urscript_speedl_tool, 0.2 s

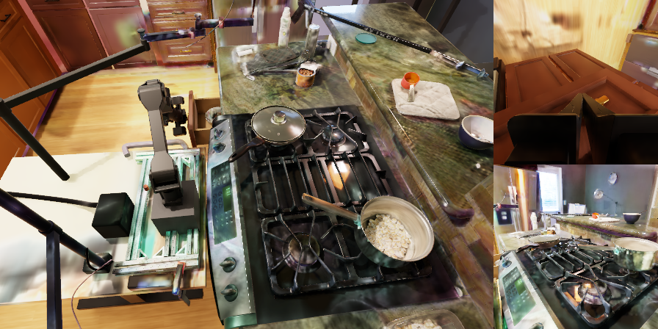R -305 954 1007, 28 79 54, -9 -54 84, 0. Camera 1019, 0 80 60, 100 0 0

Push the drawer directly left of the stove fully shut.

speedl(in_tool([-0.176, 0.005, 0.070, 0.11, -0.20, -0.03]), a=5)
rq_move(255)
